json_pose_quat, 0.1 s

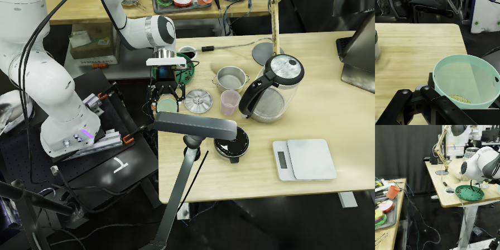R 297 -166 67, -46 -80 -38, -87 50 0, 73. Camera 108 -578 836, 26 38 -89, 83 -55 1
{"arm": {"position": [0.297, -0.166, 0.067], "rotation": [0.482, 0.414, -0.720, 0.279], "gripper": 0.073}}

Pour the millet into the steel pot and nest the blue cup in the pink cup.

{"arm": {"position": [0.323, -0.167, 0.099], "rotation": [0.457, 0.416, -0.725, 0.303], "gripper": 0.032}}
